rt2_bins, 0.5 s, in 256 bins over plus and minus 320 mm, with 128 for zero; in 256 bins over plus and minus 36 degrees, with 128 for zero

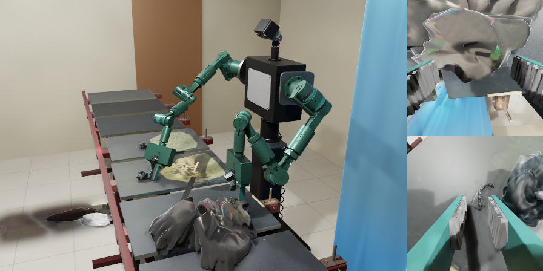R 606 -9 20, 41 30 -86, 63 -77 3, 24. L 358 462 127, 0 -1 -100, -4 -100 1, 80. Camera 949 1673 863, -32 -88 -34, -94 35 0

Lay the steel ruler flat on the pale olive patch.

0 124 128 130 128 128 128 181 128 128 128 128 128 128 0
